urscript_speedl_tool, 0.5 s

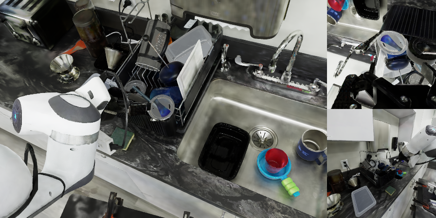R -170 649 443, 53 69 49, -83 30 48, 88. Camera 1046, -12 83 54, 99 14 0

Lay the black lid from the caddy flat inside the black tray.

speedl(in_tool([0.027, 0.072, 0.022, -0.03, -0.06, -0.02]), a=5)
rq_move(0)
